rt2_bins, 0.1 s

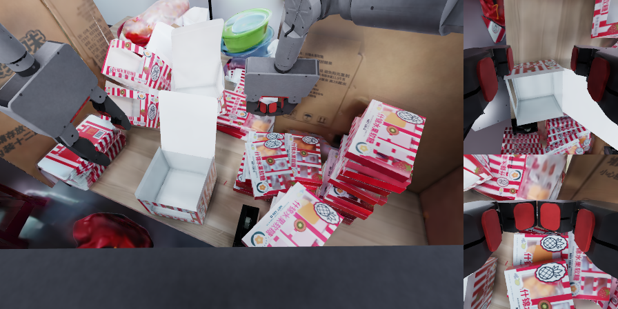R 721 -125 235, 40 -3 -91, -8 -100 -1, 1. L 560 369 275, 17 -6 -98, 92 -36 18, 106. Base. Head 0 54. Camera 137 0 801, 58 1 -82, -1 -100 -1

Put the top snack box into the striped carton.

0 128 128 128 128 128 128 255 129 125 129 129 127 125 0 128 128 128 128 128
